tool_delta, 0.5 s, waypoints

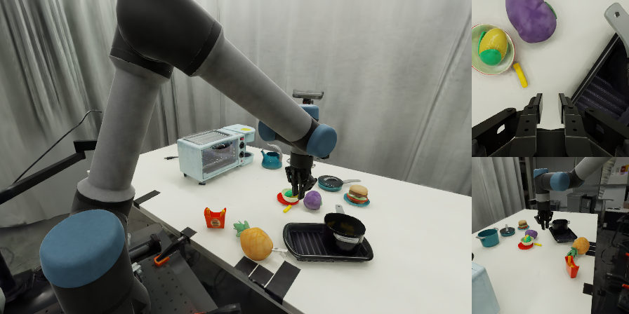R 219 393 653, 1 100 -2, 47 -2 -88, 22. Camera 509, 0 36 93, 100 1 0

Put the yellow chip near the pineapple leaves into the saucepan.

R492448530502500461499
